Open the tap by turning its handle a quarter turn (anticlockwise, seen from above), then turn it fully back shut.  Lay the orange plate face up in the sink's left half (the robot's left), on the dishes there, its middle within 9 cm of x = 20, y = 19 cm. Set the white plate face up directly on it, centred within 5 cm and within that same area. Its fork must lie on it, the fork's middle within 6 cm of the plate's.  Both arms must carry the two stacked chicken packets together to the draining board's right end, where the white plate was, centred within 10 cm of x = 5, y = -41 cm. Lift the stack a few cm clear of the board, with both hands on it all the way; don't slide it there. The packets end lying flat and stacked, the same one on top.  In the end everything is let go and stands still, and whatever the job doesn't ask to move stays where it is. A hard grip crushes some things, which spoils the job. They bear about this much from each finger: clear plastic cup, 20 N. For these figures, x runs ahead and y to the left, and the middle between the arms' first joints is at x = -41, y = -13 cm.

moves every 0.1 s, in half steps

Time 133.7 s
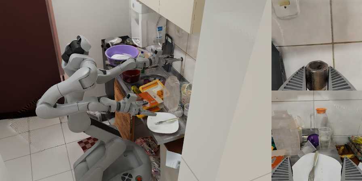C535 R529765580586534537538503408119e371723538 L581747730583511554554509416050e428756681

L490496513502504501500
L488496514502508501500
L488496514501510503500
L488496514501512503500
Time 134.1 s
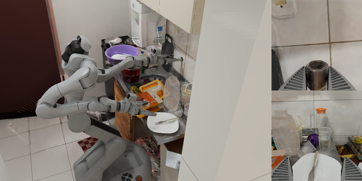C535 R529765580586534537538503408119e371723538 L581747729588513547546509412049e424756685

L489496515502516501500
L489496515502516501500
L488496514501516503500
L488496513501518503500
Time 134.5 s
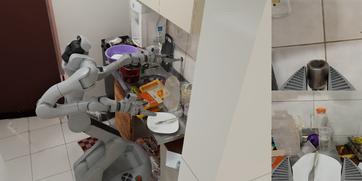C535 R529765580586534537538503408119e371723538 L580747728593514533532509406049e419754692

L490494513503518503507
L490494513504516502500
L492496514502516501500
L492496514502518501507
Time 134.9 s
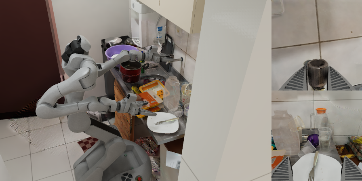C535 R529765580586534537538503408119e371723538 L579747727597515518517509402047e414751700

L492496514501518503500
L494496515501518503500
L496494516502518501507
L496494516502518501500
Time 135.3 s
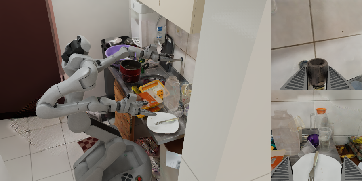C535 R529765580586534537538503408119e371723538 L578747726599517502501509400044e412746707

L496494516502518501500
L496494516501518503507
L496494516499518502500
L498494516500518500500
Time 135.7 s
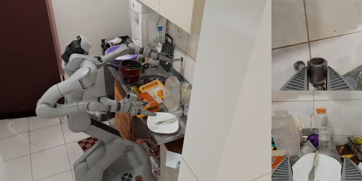C535 R529765580586534537538503408119e371723538 L578747726597518487485508401043e413740713

L500494515502516501500
L500494515502516501500
L500492515502518501500
L500492515499518502500
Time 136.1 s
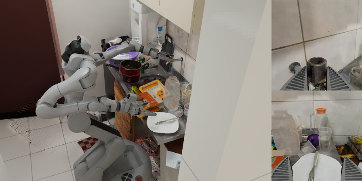C535 R529765580586534537538503408119e371723538 L577747725594519472470507405042e417733717

L500492515499516502500
L501492513500516500507
L501490513503512499500
L501490513503508499500
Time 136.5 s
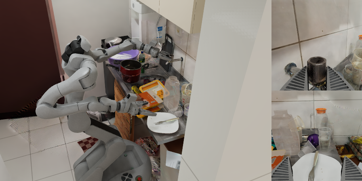C535 R529765580586534537538503408119e371723538 L577747725590520461459506409041e422727720

L502492512500504500500
L503492510500502500500
L503492510
L503492510
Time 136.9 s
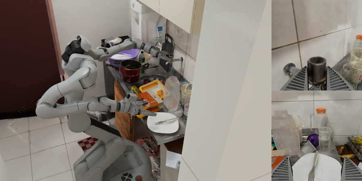C535 R529765580586534537538503408119e371723538 L577747725589521459457506410041e424725720

L503492510
L503492510
L503492510
L503492510
L503492510
L503492510
L502492512503498499531
L500492511503498499531
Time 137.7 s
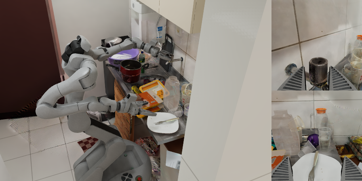C535 R529765580586534537538503408119e371723538 L577746726589521460458506410062e424725721

L492494510501498498517
L486496507501496498500
L470496509501492498500
L456498512503492499500
